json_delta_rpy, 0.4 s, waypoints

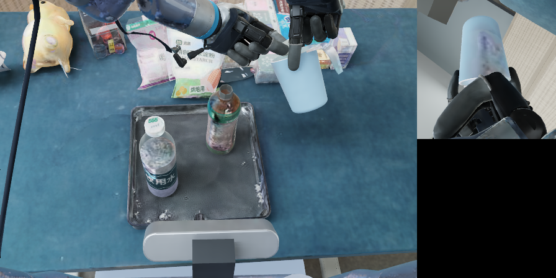R 406 -159 255, -44 34 -83, 77 -32 -55, 73, tips -32 82 122, -53 146 133, -39 71 72, -53 67 67, -67 70 56. L 423 -143 264, -31 -95 0, 81 -26 -53, 28, tips 13 95 115, 36 121 144, 40 64 97, 48 68 75, 62 72 65. Camera -28 18 715, 52 -5 -85, -3 -100 4

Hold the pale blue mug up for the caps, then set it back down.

{"right": {"position": {"x": -0.1, "y": -0.5, "z": 0.0}, "rotation": {"roll": -0.1, "pitch": 0.1, "yaw": 0.0}, "grip": 0.24, "thumb": {"thumb_x": -0.3, "thumb_y": -0.7, "thumb_z": 0.4}, "index": {"index_x": 0.1, "index_y": -1.0, "index_z": 0.2}}, "left": {"position": {"x": -4.1, "y": -8.2, "z": -4.9}, "rotation": {"roll": -0.2, "pitch": 0.3, "yaw": 0.1}, "grip": 0.42, "thumb": {"thumb_x": 0.7, "thumb_y": -1.5, "thumb_z": 2.4}, "index": {"index_x": 0.1, "index_y": 2.0, "index_z": 0.4}}}
